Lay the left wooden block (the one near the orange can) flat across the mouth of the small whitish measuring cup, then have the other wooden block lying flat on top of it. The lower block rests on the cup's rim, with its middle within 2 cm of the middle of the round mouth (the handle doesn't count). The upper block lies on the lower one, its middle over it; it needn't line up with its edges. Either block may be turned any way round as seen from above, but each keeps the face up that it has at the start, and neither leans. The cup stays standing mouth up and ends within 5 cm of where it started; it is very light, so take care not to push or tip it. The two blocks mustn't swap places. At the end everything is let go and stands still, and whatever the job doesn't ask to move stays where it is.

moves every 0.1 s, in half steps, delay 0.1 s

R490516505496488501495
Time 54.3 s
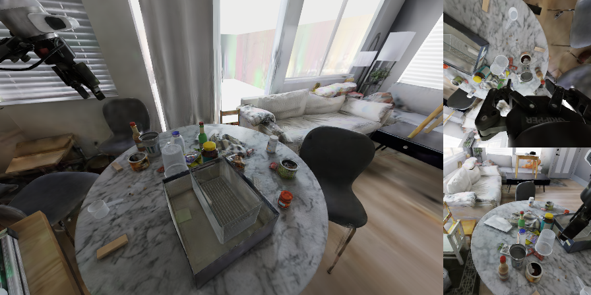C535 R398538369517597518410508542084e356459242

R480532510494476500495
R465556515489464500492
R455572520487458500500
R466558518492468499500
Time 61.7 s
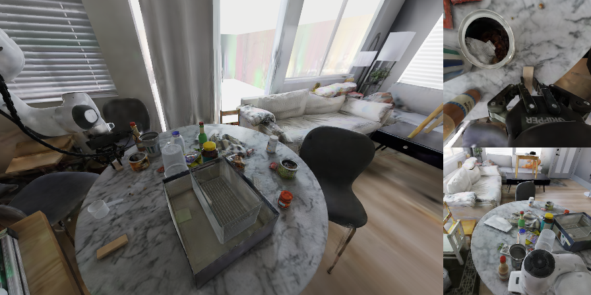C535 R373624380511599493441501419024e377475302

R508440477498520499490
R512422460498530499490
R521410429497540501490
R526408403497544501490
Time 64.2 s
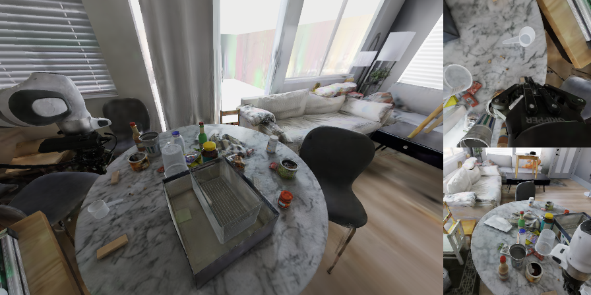C535 R386604350505599489405502470013e370460271

R484528556497482501540
R485534552497482501531
R488534545497486501521
R493526531497490501512
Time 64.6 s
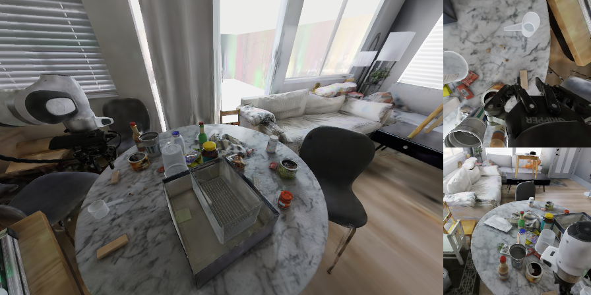C535 R383606356506599489407501464046e372462277

R496524524497490501500
R497520520500490500500
R496518518500490500500
R495518515500490500500
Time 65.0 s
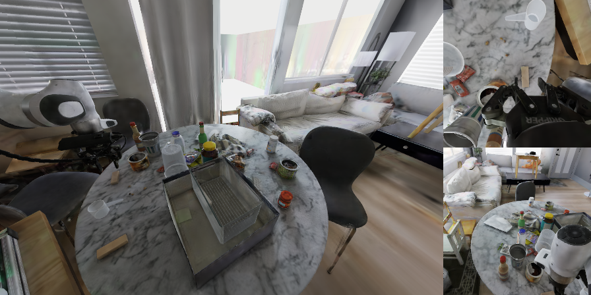C535 R383610360505599488408500461053e374464282

R495518513500490500500
R495518513500490500500
R496516511500490500500
R497510509498492499500
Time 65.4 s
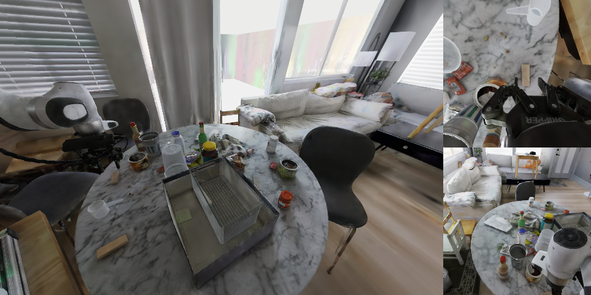C535 R382612362505599488409500459053e375465285

R500506506499492497500
R501502504501494498500
hold
hold
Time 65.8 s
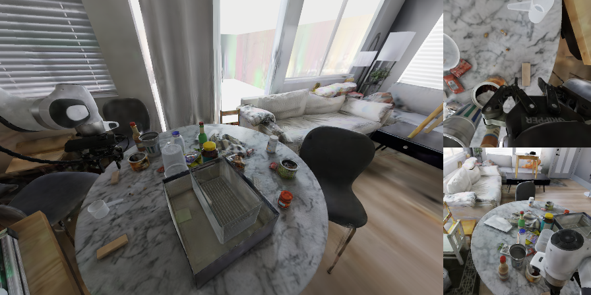C535 R382613363505599488410500457053e376466287

hold
hold
hold
hold
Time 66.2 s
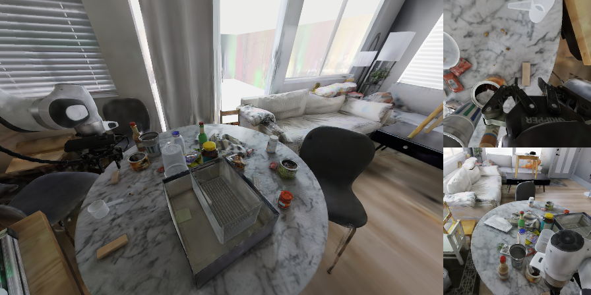C535 R381613363506599488410500456053e375466287

R503500497
hold
hold
hold
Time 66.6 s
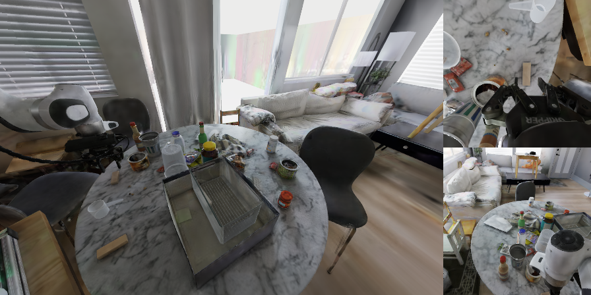C535 R382613363506599488410500456053e375466287

hold
R500520494500498500500
R502542490500496500500
R502552488
R500556489
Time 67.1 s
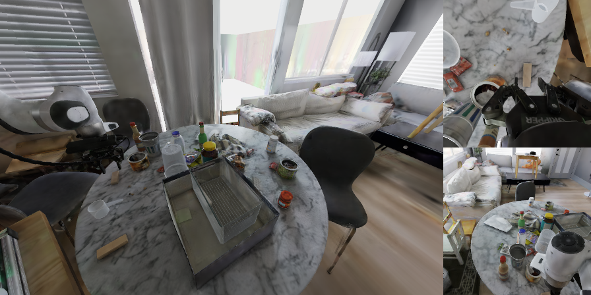C535 R382617362507599489411501453053e376467288

R498546493
R497536497498502499500
R496524501
R497516503
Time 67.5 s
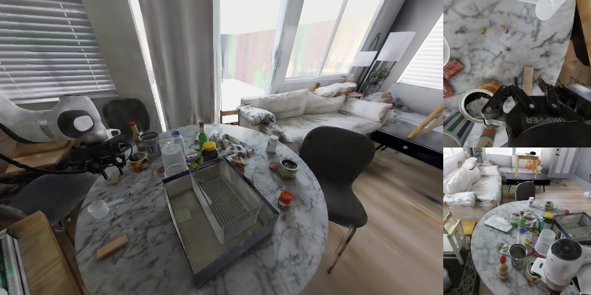C535 R382622361506599488412500452053e378469292

R498510506
R500506506
R500504506
R500504506
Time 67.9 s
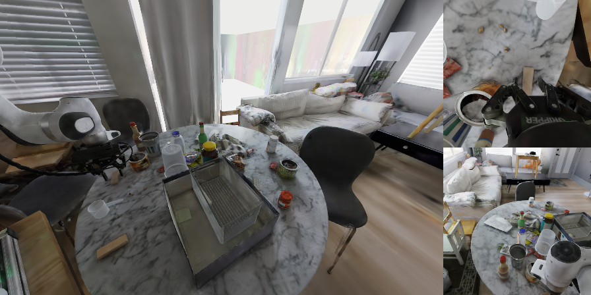C535 R382623360507599488413500451053e378469293

R497504508
R497504508
R498504506500502500460
R499502504500502500460
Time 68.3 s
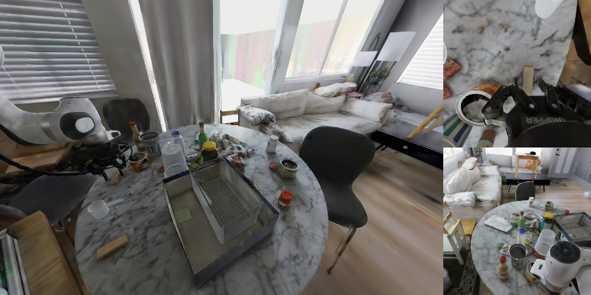C535 R382624361507599488412500453051e378469293

R500500500500500500460
R500498500500500500461
R500498500500500500471
R501496498500500500476
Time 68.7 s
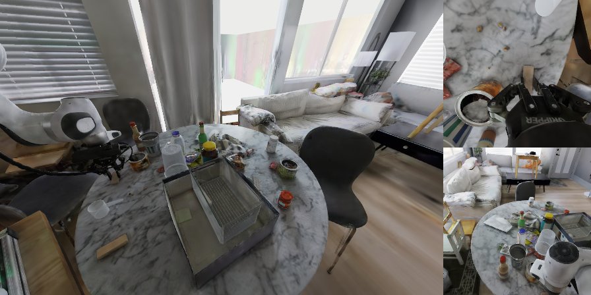C535 R382624361507599488411500454024e378470294

R502472494500506500476
R503448491500512500476
R510416467500524500490
R517390440498534499490
R522392414498538499490
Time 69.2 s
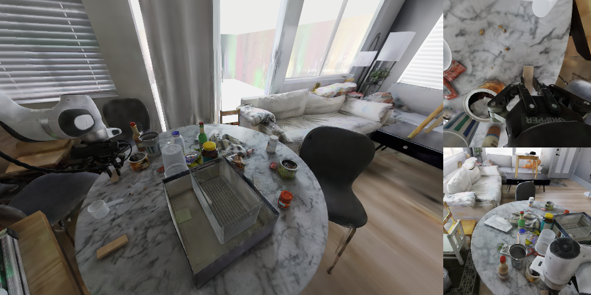C535 R383619362506599489409501460024e377468290

R523402394498536499490
R522420385498534499490
R521440378497534501490
R523454377497534501490
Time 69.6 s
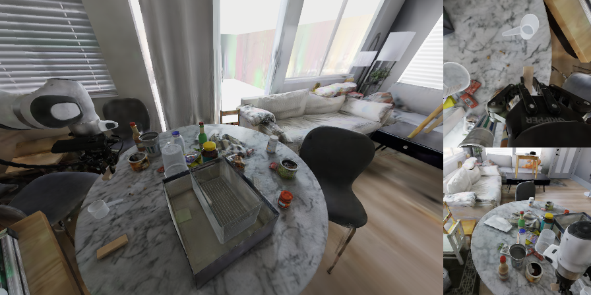C535 R387607352504599488403501476024e372461275

R525462377497534501490
R525476377500534500490
R523486383500534500490
R520494390500530500490
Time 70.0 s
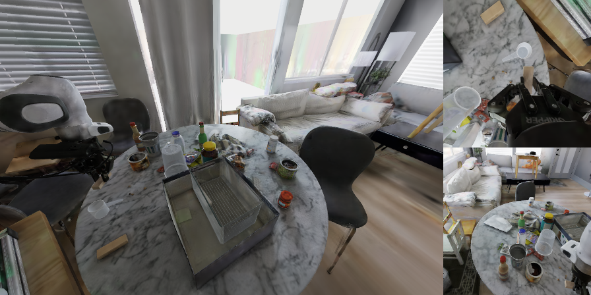C535 R392604337502599486400501492024e368459263

R513496416502524501490
R508506435502522501490
R506514449504522501490
R504520459504520501490
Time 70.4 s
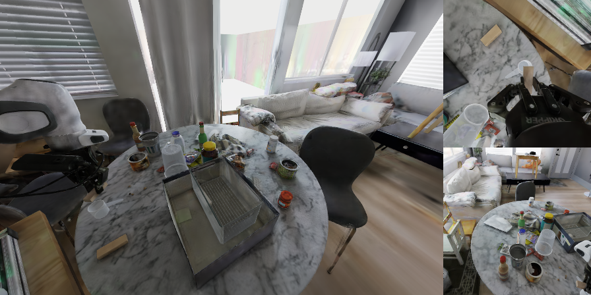C535 R395605325501599485400502506024e365458256

R505520463504518501490
R505518470504516501490
R502512477504512501490
R502512484503510503490
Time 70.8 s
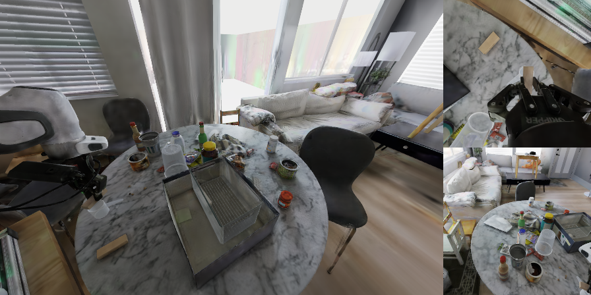C535 R396608322500599485401502512024e365458256

R500516487503508503490
R500518489501508503490
R500522489501506503490
R499520491
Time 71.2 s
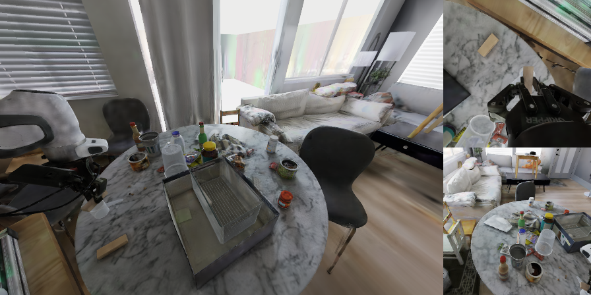C535 R396610321499599486401501515024e366458257

R499514491
R499510491
R501506492
R501504492
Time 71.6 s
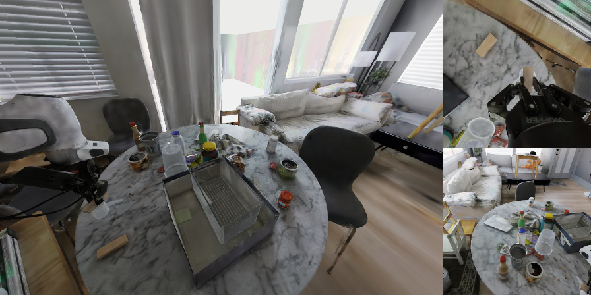C535 R396611320499599486401501515024e367458259

R501502492
R498502493
R498500495
hold
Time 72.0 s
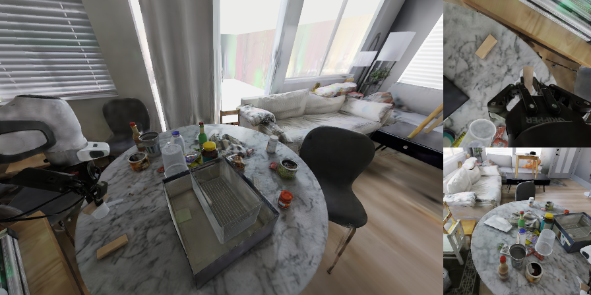C535 R396612320498599486401501517024e367458259

hold
hold
hold
hold
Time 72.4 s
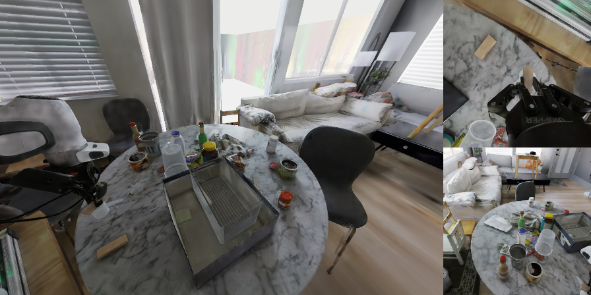C535 R396612320498599486401500517024e366458259

hold
R500498500501500498529
R500498500501500498529
R500496500500500500528
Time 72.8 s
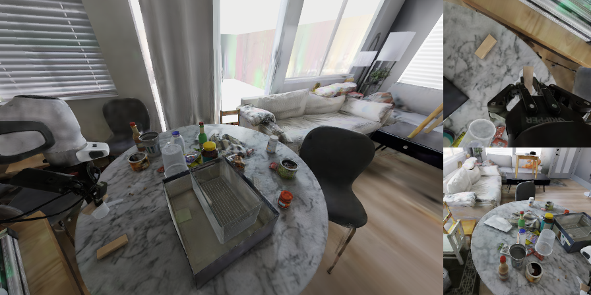C535 R396611320498599486401501516034e366458258

R500496500500502500520
R500470500500502500510
R501446498
R518438481497510501500
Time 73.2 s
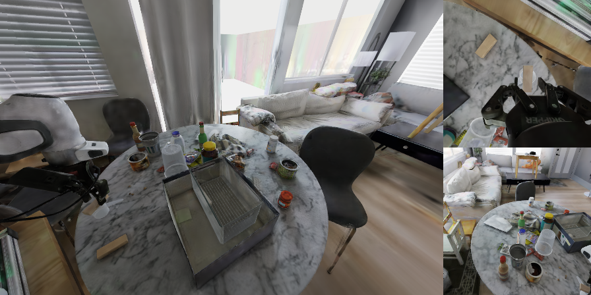C535 R396610320499599487401501516053e365458256

R534438465497518501500
R552456449497528501500
R564474434497538501500
R551490442497532503500
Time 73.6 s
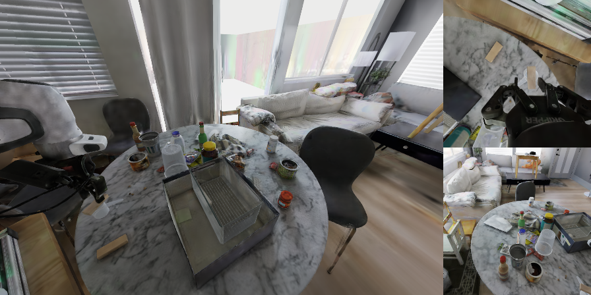C535 R401603317498599488403501526053e360458248

R551500440497534503500
R556506439495538502500
R548506449495534502500
R554512445496538501500
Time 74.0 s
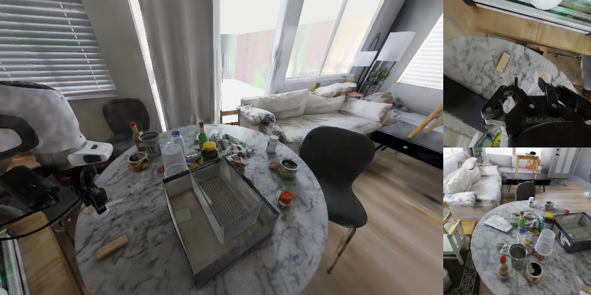C535 R409603308495599490409500542053e358459246

R556518446494540500500
R551520452494536498500
R550526456494534498500
R543532462494532500500
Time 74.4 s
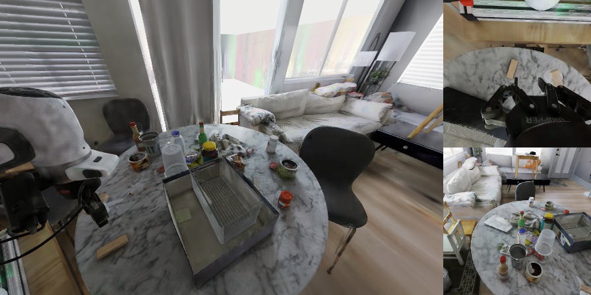C535 R416604301493599491418499557053e359459246

R540534466496528501500
R536532470496526501500
R527526478494518500500
R521526482494518500500
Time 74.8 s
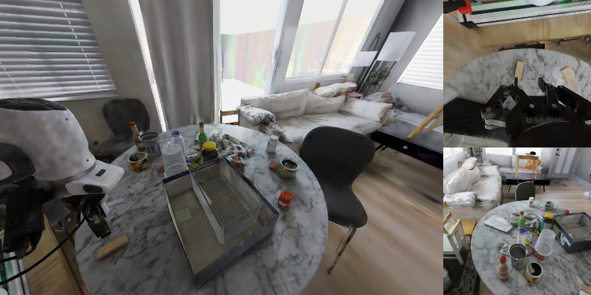C535 R421607296491599492426499567053e362458249

R517526487494516500500
R517526489496518501500
R517528489496518501500
R517528487496518501500
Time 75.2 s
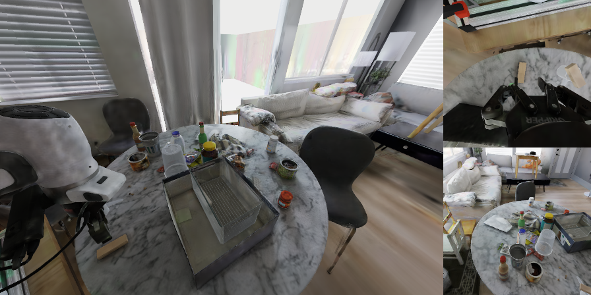C535 R422609295491599492431499572053e364458251

R515530488496518501500
R512524490496514501500
R509520493495510502500
R508514496495508502500
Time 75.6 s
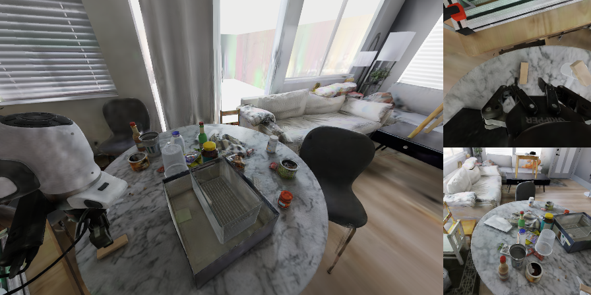C535 R423611293491599492436500576053e367458253

R510510497496506501500
R511510500496506501500
R511508500496506501500
R509508499
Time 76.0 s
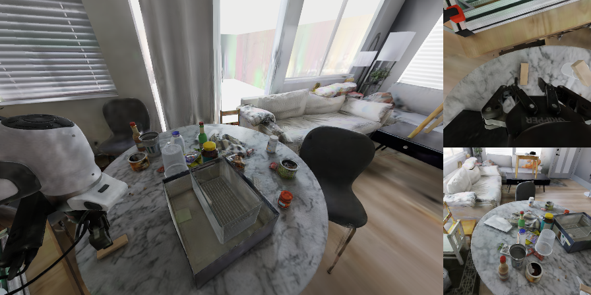C535 R423612293490599492437500578053e368458254

R508506501
R506504502
hold
hold
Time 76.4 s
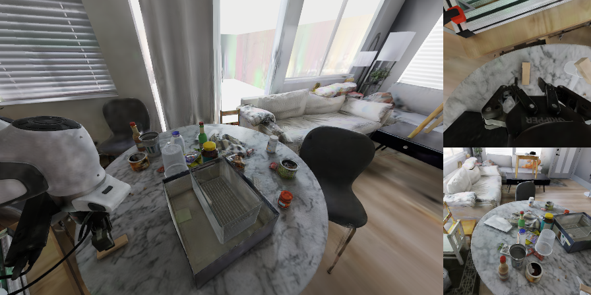C535 R425613293490599491438501579053e370458255

hold
R496498501
hold
hold
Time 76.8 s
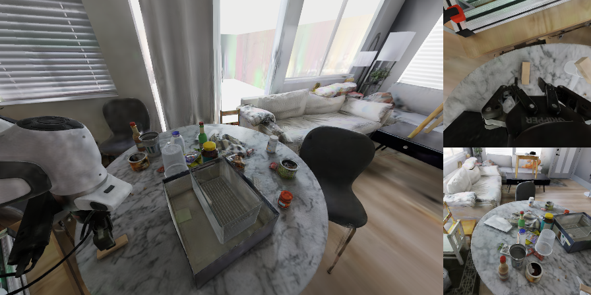C535 R425613293490599490438501578053e371458256

hold
hold
hold
hold
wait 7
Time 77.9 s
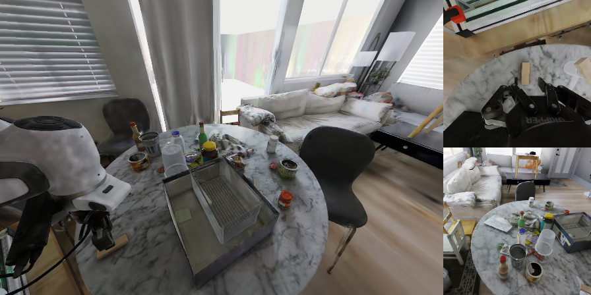C535 R424613293490599491438501578053e370458255

hold
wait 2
R498522495
R493544491
R491556488
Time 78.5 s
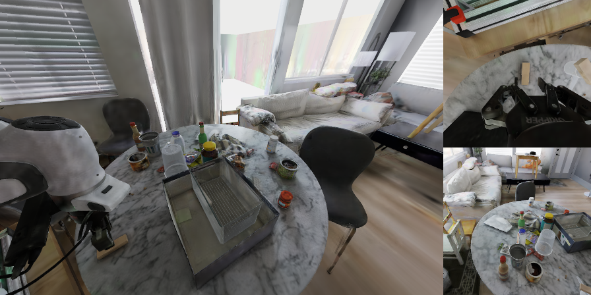C535 R424614293491599491438501579053e371458256

R491562488
R496554492
R501544496
R504532499
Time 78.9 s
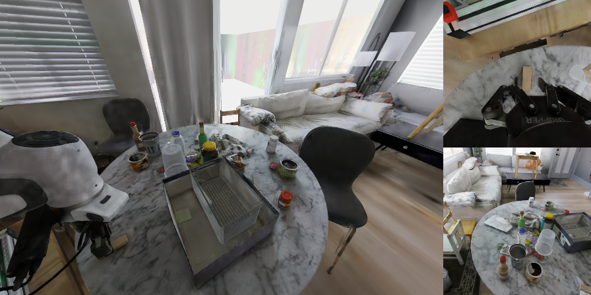C535 R422619291491599491438501579053e376459259

R506524502
R507518505
R507516505
R509512505
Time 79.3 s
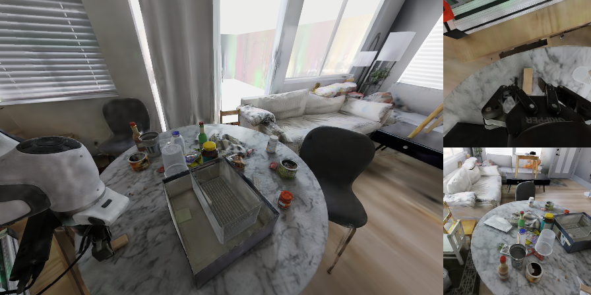C535 R422622291491599491438501579053e379459262

R509512505
R509510505
R509510505
R507510505499498502460
R505508504502498501460
